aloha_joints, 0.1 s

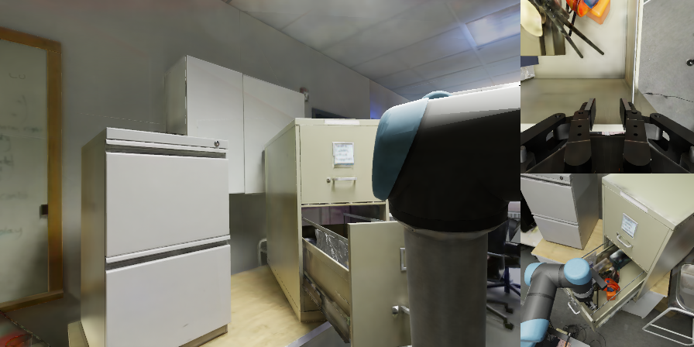R joints -250 -109 91 -72 -90 -43, 237 -269 445, 0 0 -100, -46 -89 0, 29. Camera -27 518 539, 80 -59 3, -59 -80 -2
[-4.372, -1.906, 1.593, -1.255, -1.570, -0.747, 0.35]

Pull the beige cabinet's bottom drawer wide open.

[-4.380, -1.926, 1.645, -1.287, -1.570, -0.756, 0.00]
